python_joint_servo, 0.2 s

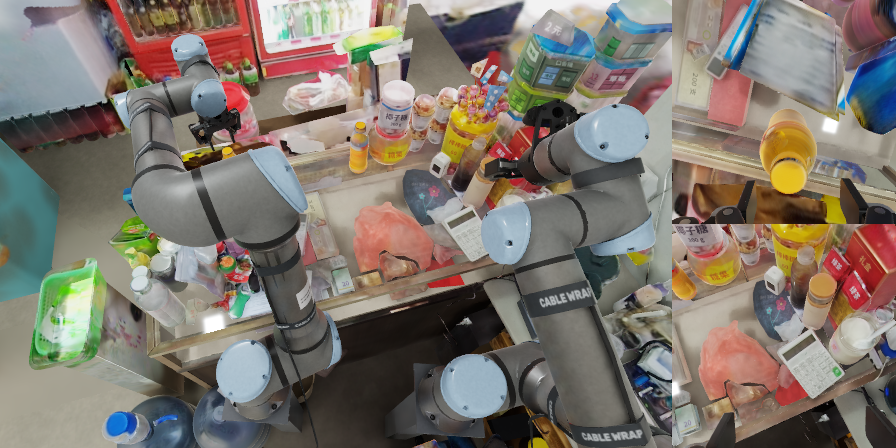R joints -73 -54 -111 -78 82 16, 375 -299 463, 46 -1 -89, -3 -100 0, 88. L joints -62 -112 -82 -76 90 -186, 625 416 248, 0 0 -100, -55 83 -1, 61. Camera -151 43 1097, 52 2 -85, 6 -100 1
right.servo_j([-1.274, -0.949, -1.942, -1.365, 1.428, 0.286])
right.gripper.move(0.088)
left.servo_j([-1.080, -1.947, -1.432, -1.329, 1.565, -3.241])
left.gripper.move(0.061)

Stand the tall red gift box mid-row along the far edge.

left.servo_j([-0.997, -1.772, -1.556, -1.336, 1.521, -3.063])
